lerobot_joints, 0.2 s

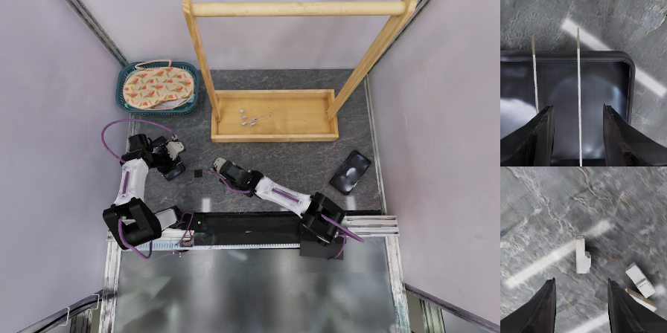R joints 63 110 75 -27 0 -1, 185 82 44, 19 44 -88, 91 -42 -1, 31. L joints 24 80 46 -46 27 69, 238 359 52, 32 -36 -88, -73 -68 2, 30. Camera 47 10 1004, 21 2 -98, 9 -100 0
{"right_j1.pos": 63.3, "right_j2.pos": 110.1, "right_j3.pos": 74.7, "right_j4.pos": -26.5, "right_j5.pos": -0.1, "right_j6.pos": -1.2, "right_grip.pos": 37, "left_j1.pos": 24.4, "left_j2.pos": 79.9, "left_j3.pos": 45.7, "left_j4.pos": -46.2, "left_j5.pos": 27.5, "left_j6.pos": 69.3, "left_grip.pos": 35}

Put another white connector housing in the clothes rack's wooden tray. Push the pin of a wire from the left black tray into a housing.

{"right_j1.pos": 63.0, "right_j2.pos": 111.8, "right_j3.pos": 75.0, "right_j4.pos": -25.3, "right_j5.pos": -1.1, "right_j6.pos": -3.2, "right_grip.pos": 36, "left_j1.pos": 23.8, "left_j2.pos": 80.9, "left_j3.pos": 44.2, "left_j4.pos": -43.4, "left_j5.pos": 27.4, "left_j6.pos": 68.5, "left_grip.pos": 34}
